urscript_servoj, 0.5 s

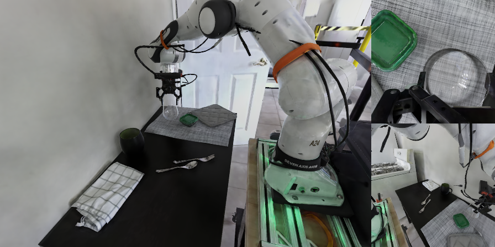R joints -33 48 -4 -77 17 109 31, 566 -352 94, -9 33 -94, 97 24 -1, 76. Camera 176 502 556, 28 -80 -54, -95 -30 -4
servoj([-0.5799, 0.8371, -0.0746, -1.3440, 0.2975, 1.9057, 0.5491])
rq_move(24)

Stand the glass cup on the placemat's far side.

servoj([-0.5865, 0.8468, -0.0701, -1.3298, 0.3054, 1.8999, 0.5453])
rq_move(146)
